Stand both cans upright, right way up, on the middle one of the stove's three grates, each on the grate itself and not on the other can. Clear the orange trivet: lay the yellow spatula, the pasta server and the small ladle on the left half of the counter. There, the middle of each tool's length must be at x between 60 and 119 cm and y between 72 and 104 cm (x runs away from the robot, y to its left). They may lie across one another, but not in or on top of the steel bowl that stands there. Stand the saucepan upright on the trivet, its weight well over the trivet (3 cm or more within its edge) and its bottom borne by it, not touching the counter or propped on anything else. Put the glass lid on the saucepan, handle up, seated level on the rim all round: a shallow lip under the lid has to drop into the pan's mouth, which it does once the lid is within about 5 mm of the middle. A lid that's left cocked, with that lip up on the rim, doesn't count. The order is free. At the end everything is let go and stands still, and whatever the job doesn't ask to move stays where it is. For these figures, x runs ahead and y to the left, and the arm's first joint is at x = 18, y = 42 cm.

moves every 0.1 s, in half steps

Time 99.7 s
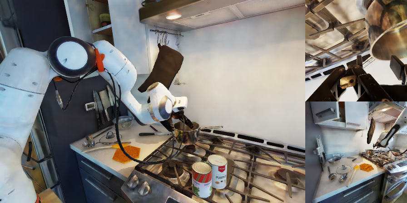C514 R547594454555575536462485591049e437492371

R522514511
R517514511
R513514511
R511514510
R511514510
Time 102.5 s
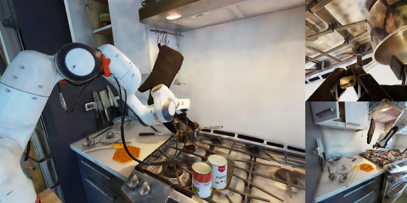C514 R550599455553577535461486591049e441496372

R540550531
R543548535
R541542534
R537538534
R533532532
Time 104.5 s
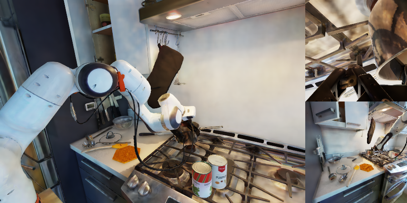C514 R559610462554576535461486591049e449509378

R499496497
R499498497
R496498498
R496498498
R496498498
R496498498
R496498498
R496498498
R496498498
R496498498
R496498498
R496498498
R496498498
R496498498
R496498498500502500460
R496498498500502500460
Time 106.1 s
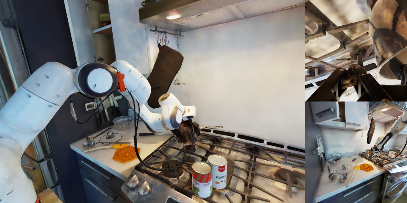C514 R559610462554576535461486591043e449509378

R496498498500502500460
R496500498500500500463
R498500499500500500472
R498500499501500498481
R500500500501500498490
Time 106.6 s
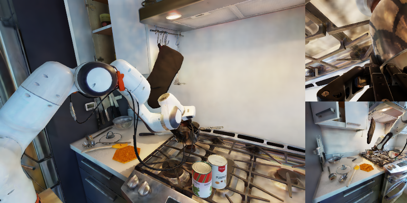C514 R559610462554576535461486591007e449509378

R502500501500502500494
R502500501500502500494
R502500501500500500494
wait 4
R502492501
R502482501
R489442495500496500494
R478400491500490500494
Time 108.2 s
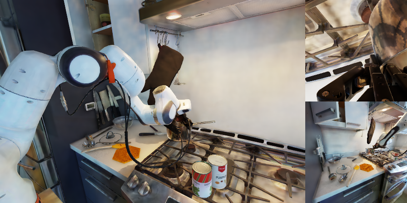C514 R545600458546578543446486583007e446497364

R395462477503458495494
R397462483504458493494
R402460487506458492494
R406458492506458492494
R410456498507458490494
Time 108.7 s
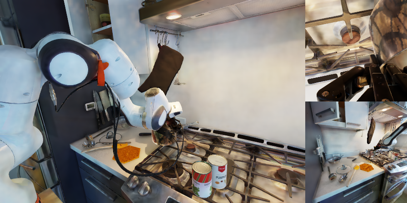C514 R524600454532579553427485567007e446492348

R411456503507458490494
R415460514509458491494
R416462521508458493494
R421464533510458494494
R427462540510458494494
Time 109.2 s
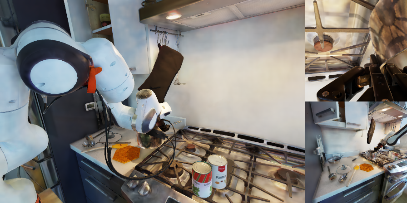C514 R504601454517579559412486545007e447492336

R431462549512458495494
R433462554511458496494
R462460546513472497494
R464458549513472497494
R463460553513470495494
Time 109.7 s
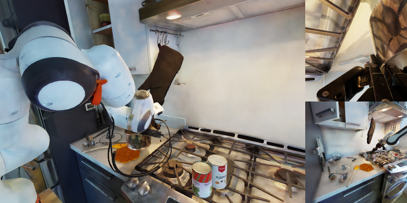C514 R489602460503579561404485524007e451496330

R475460546512476495494
R469460554513474495494
R464464560513470497494
R475464555511476496494
R471472564513476497494
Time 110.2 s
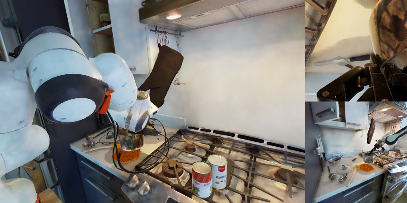C514 R477603465492579561401485507007e455501329

R471478573513474497494
R463486580513470497494
R475508577516476499494
R491526572520486501494
R510534561522494500494
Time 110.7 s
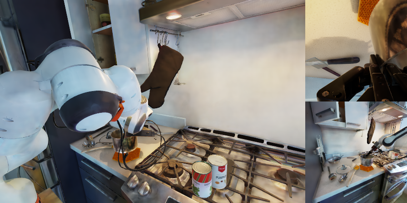C514 R466610472482578560402483491007e460508334

R525528548519498498494
R532518540515500496494
R534504530512500495494
R534494526510500494494
R532486525510500494494
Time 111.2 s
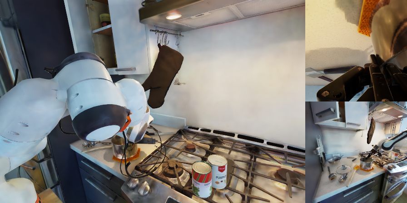C514 R465619473479577560402482489007e464515337

R530486521510500494494
R528490516508500493494
R525492512508498493494
R523496507508498493494
R521500502506498492494
R521500502505500494494
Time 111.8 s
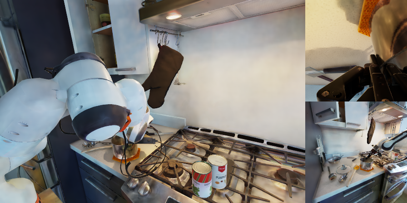C514 R465619473479577561402483488007e464515337

R521500502505500494494
R523500503505500494494
R523500503505500494494
R522500504505500494494
R522500504505500494494
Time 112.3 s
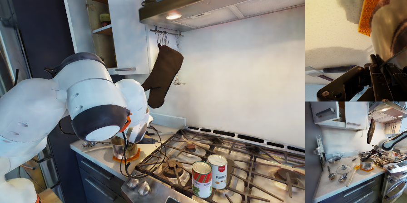C514 R465619473480577561402483488007e464515336

R522500504504500496494
R522500504504500496494
R522500504504500496494
R522500504504500496534
R522500504504500496534
R522500504504500496532
R523496507505500494523
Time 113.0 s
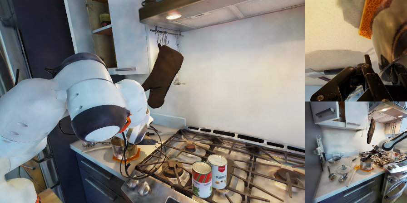C514 R465620472480577561402483488030e464515336

R520492510505498494514
R517492511504498496506
R512494508
R505496507
R500496504
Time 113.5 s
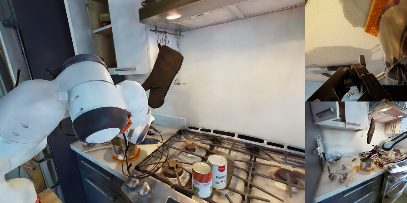C514 R468619473481576562402486488041e464516336

R496498503
R496498503
R497496501
R497496501
R501482494489500499500
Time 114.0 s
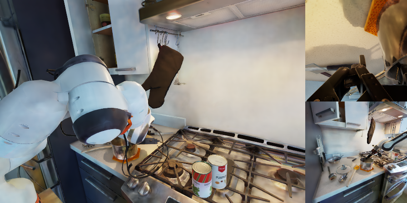C514 R468619473481576563402486487041e464515336

R505470485480498499500
R507448472464498496500
R511428461450500493500
R486434464448506492500
R461446472453512490500
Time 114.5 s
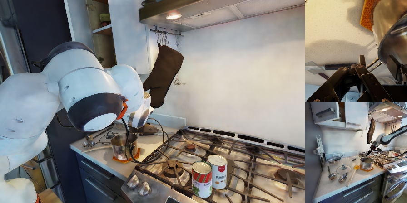C514 R467609473480585550402485486041e460508337

R430472474465518489500
R412496475473520491500
R404510468479522492500
R407512472484524492500
R411510476487526491500
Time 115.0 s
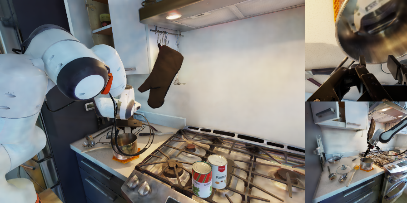C514 R449606474485590542401486495041e448494346

R415508483488528492500
R419508491489528490500
R425508499488530488500
R431508504488530488500
R437506516489530486505
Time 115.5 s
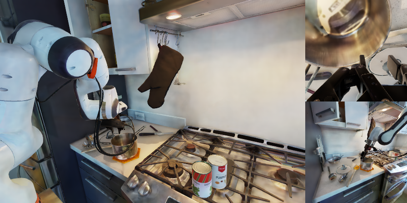C514 R430607478491591540401487507041e435485357

R443504525491530487505
R446502532493530488500
R454498544495532488500
R459498556495530488500
R465500561495530488500
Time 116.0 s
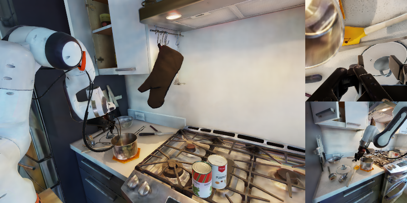C514 R414608487500593537402492520046e421482371

R472506566494528490500
R478512572493528492500
R480520577492528494500
R482528582491526496500
R485534589491526496500
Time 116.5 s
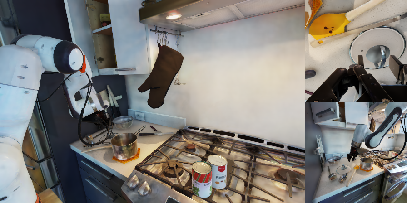C514 R406609500508594534405496532046e416486382

R489536586493524496500
R499532566495520497500
R505530558495518497505
R511526550495516497505
R513522546495516497500
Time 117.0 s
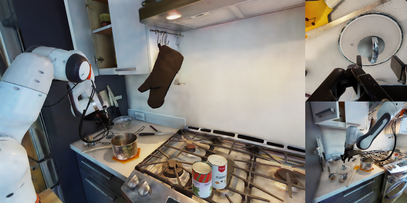C514 R402613512511594532408497539051e415494392

R511518541495514497500
R510516534496514496500
R511514528496512496500
R512514521496512496500
R513512520496512496500
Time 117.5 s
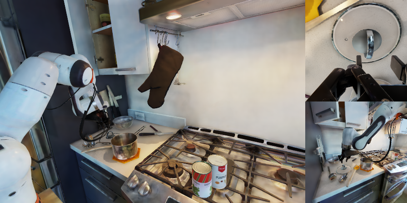C514 R401614518512594531409498542051e415499397

R514512518496512496500
R514512518496512496500
R514510512495510497500
R515510505495508497500
R515508501496508498500
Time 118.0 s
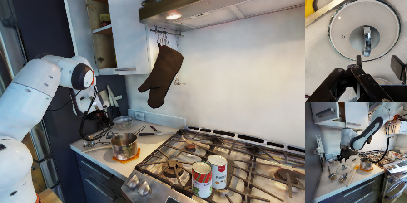C514 R401615521513594530410498544051e414501399

R515506496496508498500
R515506496497508496500
R515506496497508496500
R513504497497506496500
R508502497
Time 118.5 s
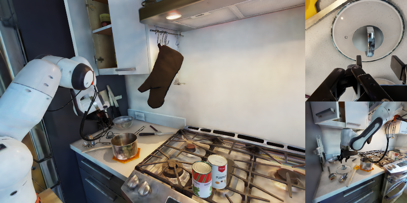C514 R402616521515595529411499546051e414501399

hold
hold
hold
hold
R502518505
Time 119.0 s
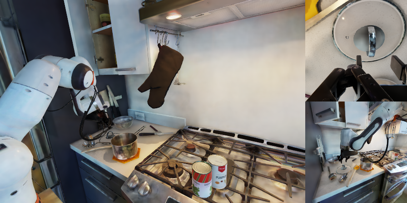C514 R403616521516595529412500547051e414502400

R506538510
R506552514
R505558518499498502500
R503552521
R500542522
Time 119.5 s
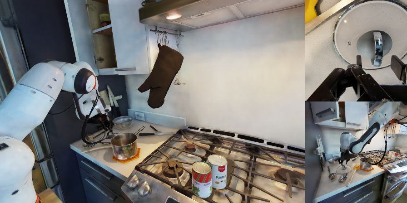C514 R404625521517595526412503547051e414507403

R500532522504496504500
R499524520504496504500
R497520519504496504500
R498518517505496503500
R497518516505494503500
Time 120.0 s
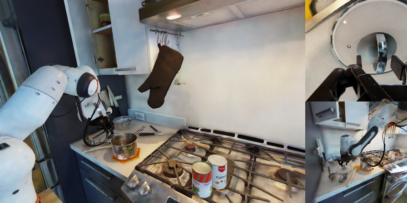C514 R405630523517595526412503547051e414510405

R497518516505494503500
R495512515504496504500
R496506513504496504500
R494502513504496504500
R495500511504496504500
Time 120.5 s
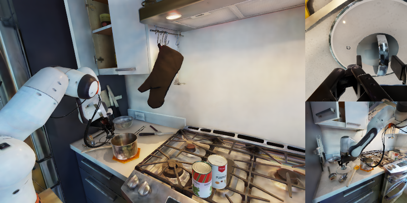C514 R406631524517595526412503547051e415512406

R493500510504496504500
R494500508504496504500
R496500507504496504500
R498500504
hold
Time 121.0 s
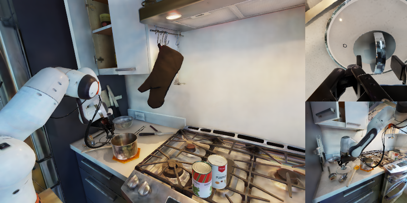C514 R405631525515595529411500546051e415512407

hold
hold
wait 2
R500500496
R500500496
R497500496
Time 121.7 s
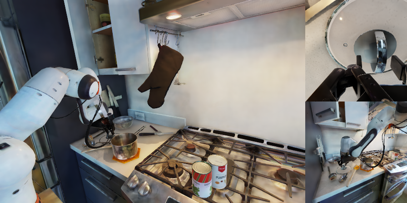C514 R405631525515595529411500545051e415513407

R496500496
R496500496
R496500496
R497500496
hold
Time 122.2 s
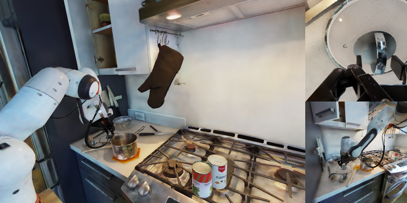C514 R405632525514595529411500545051e415513407

hold
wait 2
R501498498498500499460
R501498498498500499460
R501498498498500499460
R501498498499500497461
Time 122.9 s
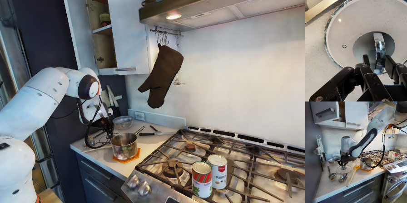C514 R405632525514595529411499545026e415513406

R503498499499500497471
R503498499499500497480
R503498499499500497488
R503500499499500497488
R503500499499500497488
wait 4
R504470506
R505440513
